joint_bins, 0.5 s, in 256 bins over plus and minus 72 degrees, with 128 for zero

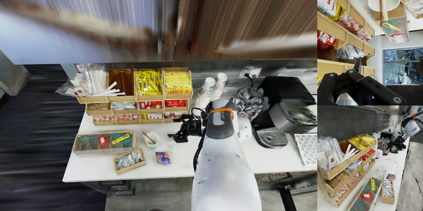R joints -38 3 7 -123 58 100 -128, 528 -68 288, 29 81 -52, -94 33 0, 88. Camera 160 -2 943, 61 0 -79, 1 -100 1

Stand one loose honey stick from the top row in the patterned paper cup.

done
